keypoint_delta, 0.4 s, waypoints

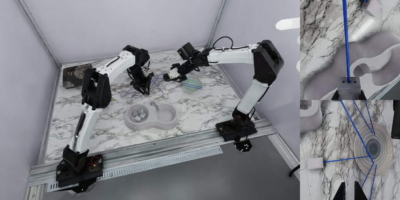R 109 645 635, -63 77 10, -45 -47 76, 12. L -18 665 551, 33 92 -21, 83 -39 -39, 23. Camera 768, 0 80 60, 100 0 0

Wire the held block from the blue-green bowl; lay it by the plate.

R540501498516508508535523512 L499497500491505508513495498
